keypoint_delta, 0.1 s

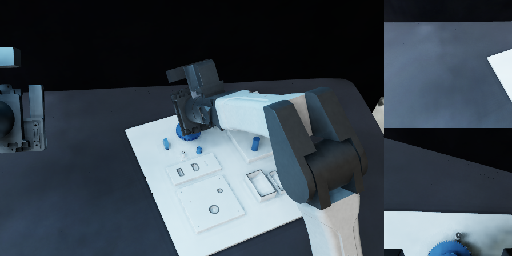R 0 671 649, -32 66 68, 90 -1 43, 30. L -285 489 431, -5 69 72, 100 0 7, 74. Camera 709, 1 72 69, 100 -1 0

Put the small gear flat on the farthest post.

R500511499528499513474499487 L500500500500500500500500500
